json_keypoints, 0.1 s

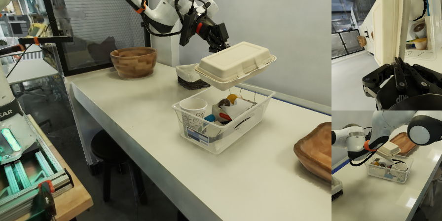R 700 -274 244, -10 -86 -50, 26 46 -85, 6. Camera 19 -694 407, 58 67 -46, 74 -67 -5
{"arm": {"points": [712.8, -170.3, 303.7, 697.1, -279.8, 255.3, 703.9, -267.8, 233.0]}}

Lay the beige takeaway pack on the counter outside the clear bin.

{"arm": {"points": [704.0, -152.8, 297.5, 690.5, -261.8, 248.1, 695.4, -252.8, 230.9]}}
